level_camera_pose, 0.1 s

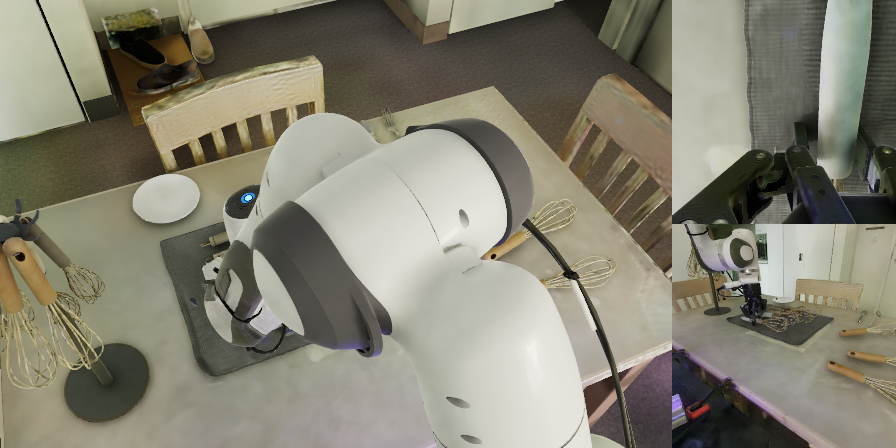R -89 942 544, 8 100 3, -37 1 93, 34. Camera 958, 0 77 63, 100 0 0
R478735386508600503463501593034

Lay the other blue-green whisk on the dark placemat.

R477734386508600503463500593034
